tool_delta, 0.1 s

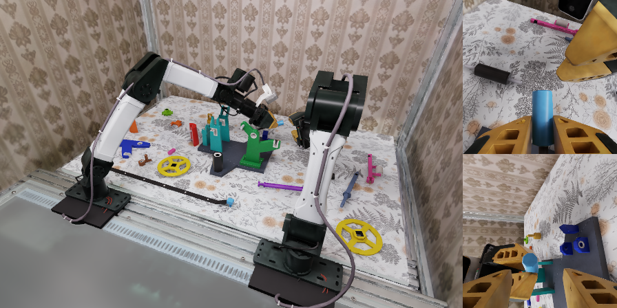R 210 458 815, -42 27 86, 30 94 -15, 40. L 153 468 848, 87 48 -14, -7 -17 -98, 16. Camera 598, 0 58 82, 100 0 0

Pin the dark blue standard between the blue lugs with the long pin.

R500500500500500500499 L509489503503507503484
